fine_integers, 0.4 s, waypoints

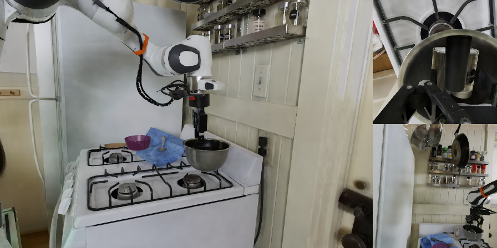R 624 -76 167, 4 -3 -100, 51 86 0, 57. Camera 74 -656 361, 63 75 -18, 77 -64 4
62402,-7591,16658,8227,29803,-250,5744

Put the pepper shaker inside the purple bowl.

62555,-7497,14866,8214,29804,-238,5701
